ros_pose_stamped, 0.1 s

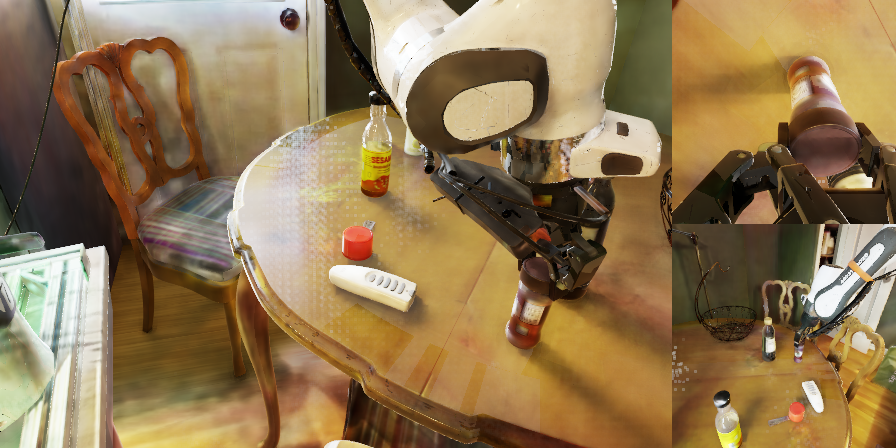R 615 -117 106, 26 0 -97, 2 100 0, 50. Camera 224 -419 456, 32 78 -55, 93 -37 1
pose: {position: {x: 0.6155, y: -0.1167, z: 0.1056}, orientation: {x: 0.011, y: 0.991, z: 0.001, w: 0.131}}
gripper: {position: 0.0503}

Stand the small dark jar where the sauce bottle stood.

pose: {position: {x: 0.6185, y: -0.1179, z: 0.1047}, orientation: {x: 0.010, y: 0.991, z: 0.000, w: 0.132}}
gripper: {position: 0.0101}
